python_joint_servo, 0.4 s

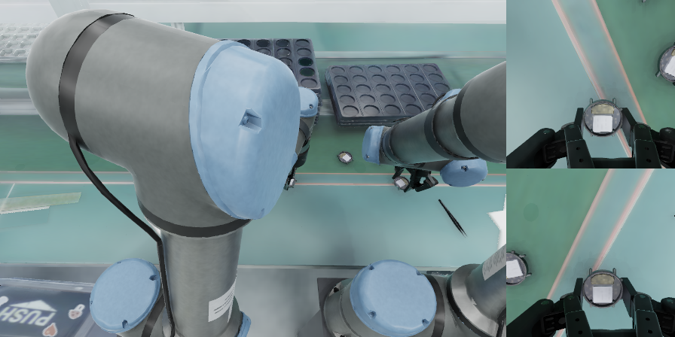R joints -99 -99 -138 -32 90 52, 352 -410 34, 1 0 -100, -89 -46 0, 43. L joints -114 -106 -128 -36 90 -90, 357 -86 34, 0 0 -100, 91 -42 0, 43. Camera -112 2 795, 56 1 -83, 1 -100 -1
right.servo_j([-1.734, -1.732, -2.416, -0.556, 1.572, 0.912])
right.gripper.move(0.043)
left.servo_j([-1.988, -1.855, -2.232, -0.627, 1.571, -1.567])
left.gripper.move(0.043)

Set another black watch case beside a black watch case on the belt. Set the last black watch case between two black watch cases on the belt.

right.servo_j([-1.750, -1.777, -2.349, -0.586, 1.570, 0.553])
right.gripper.move(0.025)
left.servo_j([-2.003, -1.900, -2.162, -0.651, 1.572, -1.495])
left.gripper.move(0.025)
